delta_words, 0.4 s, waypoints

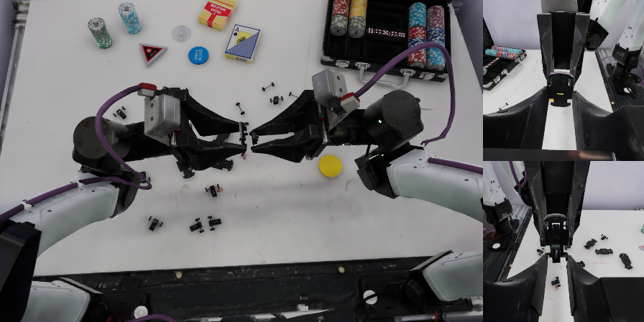R 30 578 272, -99 -12 -8, -8 -1 100, 28. L -8 564 269, 98 -17 8, 8 0 -100, 29. Camera 803, 0 93 37, 100 0 0

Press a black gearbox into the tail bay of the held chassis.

R left 20 down 3 tipaway 0 close 28 L right 0 tipaway 0 close 29
